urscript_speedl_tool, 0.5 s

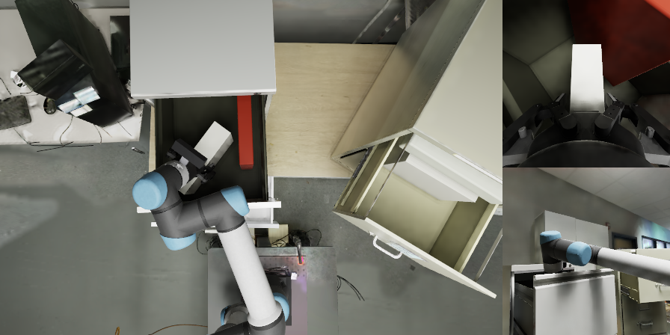R -154 980 90, 26 90 35, 80 0 -59, 82. Camera 1502, 0 100 6, 100 0 0

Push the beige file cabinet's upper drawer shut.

speedl(in_tool([0.057, 0.014, -0.109, -0.14, -0.09, -0.03]), a=5)
rq_move(8)
